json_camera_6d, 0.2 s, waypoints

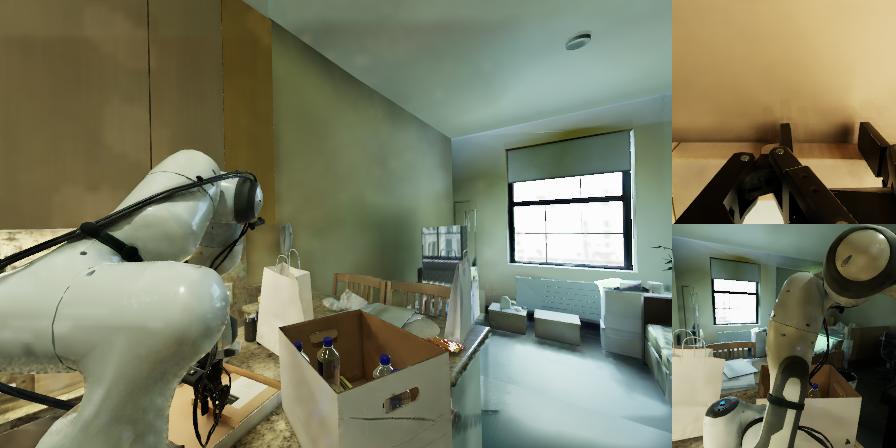R -371 565 802, 2 100 -1, -88 2 47, 53. Camera 574, -2 -100 0
{"arm": {"position": [-0.371, 0.565, 0.802], "rotation": [-0.475, -0.002, -0.880, -0.880, 0.024, 0.475], "gripper": 0.053}}

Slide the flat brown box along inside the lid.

{"arm": {"position": [-0.375, 0.534, 0.795], "rotation": [-0.473, 0.000, -0.881, -0.881, 0.027, 0.473], "gripper": 0.053}}
